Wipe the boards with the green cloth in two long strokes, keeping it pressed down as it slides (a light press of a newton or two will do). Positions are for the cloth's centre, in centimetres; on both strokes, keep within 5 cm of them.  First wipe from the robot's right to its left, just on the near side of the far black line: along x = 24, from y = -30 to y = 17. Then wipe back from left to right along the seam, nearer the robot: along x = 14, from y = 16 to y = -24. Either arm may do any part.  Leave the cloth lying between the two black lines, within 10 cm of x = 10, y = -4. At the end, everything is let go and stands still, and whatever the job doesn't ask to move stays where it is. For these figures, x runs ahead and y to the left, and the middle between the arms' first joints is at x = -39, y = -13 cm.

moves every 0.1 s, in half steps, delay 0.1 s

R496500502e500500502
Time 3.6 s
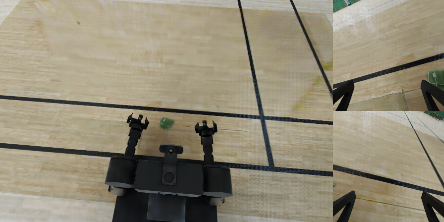C561 R572785388512534593596471499099e579783267 L454785400507533594593532482099e423782283

R483500510501496506500e503500510 L496498502
R462502520503490512500e508498521 L496498502
R443498533505484516500e515498535
R434502542504480518500e521494550
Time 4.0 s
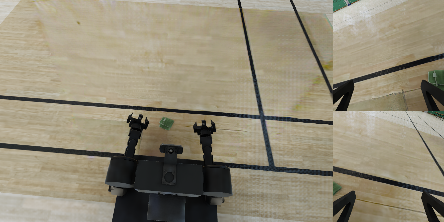C561 R565785390503532595598479504099e580783270 L454785400507533594593532482099e423782283

R424504545504478520500e523492558
R414508546500478524500e526490566
R408514545498476526500e529486574
R408516543498476524500e531480577
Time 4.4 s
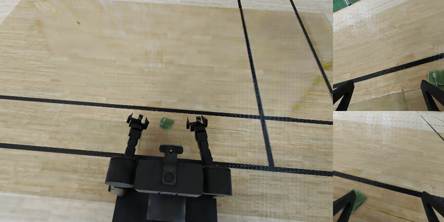C561 R551784397485527595599497517099e584782280 L454785400507533594593532482099e423782283

R413528536492478523500e531476579
R419536532488478521500e532472581
R430544529486482519500e532466581
R448554525481486516500e532460583
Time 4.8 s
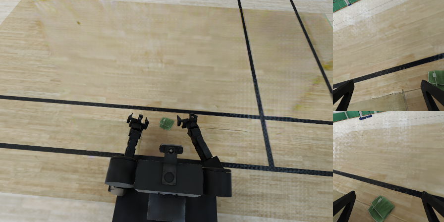C561 R531787404463525589592522532099e590776296 L454785400507533594593532482099e423782283

R466566521477490510500e531456579
R486574521476496506500e529452578
R506580522476502502500e527450574
R530584519474506496500e527446570
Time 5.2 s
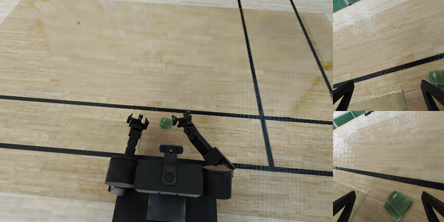C561 R524799408456534583587539530099e596768311 L454785400507533594593532482099e423782283

R550584519475510492500e526444564
R570580520477514488500e524444560
R586576520478518484500e521446554
R598568519480520482500e518448547
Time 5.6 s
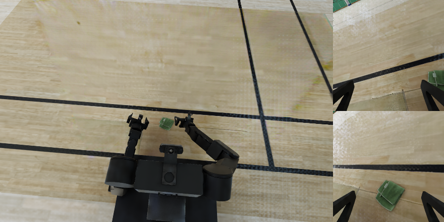C561 R534814410465549580590541514099e600758322 L454785400507533594593532482099e423782283

R606558518482522482500e518450541
R610546518486522481500e517452537
R608534514490520483500e515456531
R600526513492518483500e512462525
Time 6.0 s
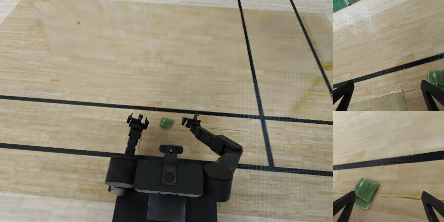C561 R552824412482560578594534496099e602750329 L454785400507533594593532482099e423782283

R585520510493514485500e510470519
R565512510495510488500e507478513
R545504510497508492500e505484510
R529500507499504494500e503490506
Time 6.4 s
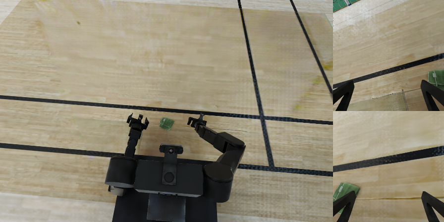C561 R562827413491563577595529488099e604746332 L454785400507533594593532482099e423782283

R517498506
R514498505
R515496507
R515496507
R513496507
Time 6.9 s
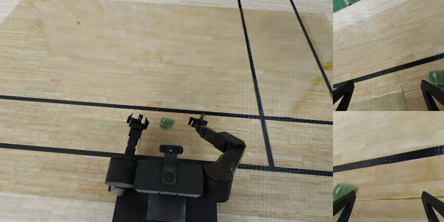C561 R564827413492564577595528487099e604745332 L454785400507533594593532482099e423782283

R511498505
R506500501
hold
hold
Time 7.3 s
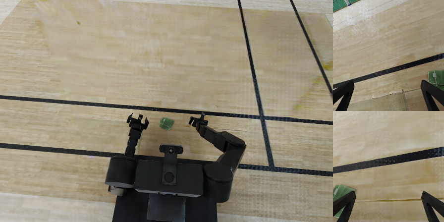C561 R565827414493564577595527487099e604745333 L454785400507533594593532482099e423782284

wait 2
L506500503500502498500e500500504
L525502510501504492500e497500516
L550502521501508486500e495498535
L577506531500514480500e493496557
L590510538498516476500e492492571
L598522537494518476500e489486581
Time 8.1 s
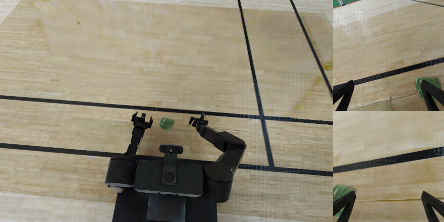C561 R565827414493564577595527487099e604745333 L465785403517531593595520476099e422782290

L602534535490518475500e490482591
L597548531484516479500e491474597
L585562526481512486500e491468601
L566576524477506494500e491460603
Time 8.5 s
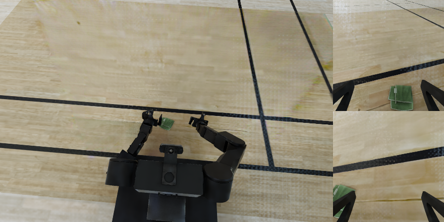C561 R565827414493564577595527487099e604745333 L485791409534533588594499465099e420778307

L540590522474502502500e491454603
L510600521475496510500e493448599
L472604525476490518500e493444593
L440604524478486524500e494440585
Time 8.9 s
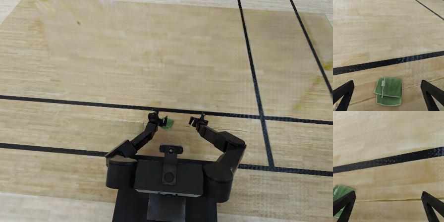C561 R565827414493564577595527487099e604745333 L492808412534548581594490467099e419769326

L408592529481480530500e495440577
L384580531485476536500e496440569
L370558532489474537500e498442560
L366542530493476537500e497446553
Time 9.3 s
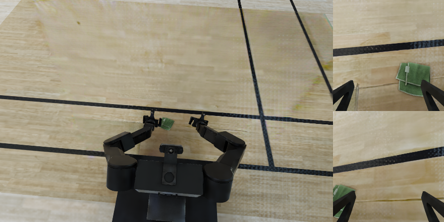C561 R565827414493564577595527487099e604745333 L472827416508565576598506484099e417757342

L372524528497478532500e496452543
L384510525499480528500e497462532
L411502520500484522500e498470522
L445498515501492514500e501482514
